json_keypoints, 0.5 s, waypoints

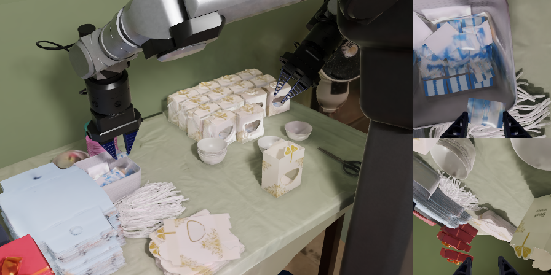R 312 -16 178, 3 79 -61, -75 -39 -54, 24. L 422 409 120, 23 -16 -96, -14 -98 13, 31. Camera -418 836 707, 67 -55 -51, -64 -77 0
{"right": {"points": [308.8, -110.9, 251.5, 329.0, -7.4, 190.1, 296.0, -24.5, 166.2]}, "left": {"points": [394.7, 428.1, 235.7, 418.6, 384.0, 123.7, 425.6, 434.0, 117.2]}}

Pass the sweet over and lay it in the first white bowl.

{"right": {"points": [309.1, -79.8, 239.6, 348.0, 31.0, 204.9, 301.3, 32.1, 190.5]}, "left": {"points": [369.5, 328.0, 261.6, 381.5, 242.6, 175.4, 385.5, 279.2, 151.0]}}
